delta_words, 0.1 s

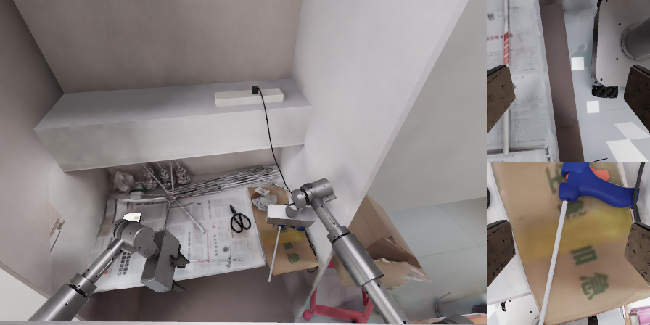R 162 765 490, 4 94 34, 100 -1 -10, 78. L -195 787 312, 34 94 1, 4 0 -100, 78. Base. Camera 900, 1 68 74, 100 -1 0

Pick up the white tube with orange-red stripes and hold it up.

R right 0 L right 0 close 1 B509503498
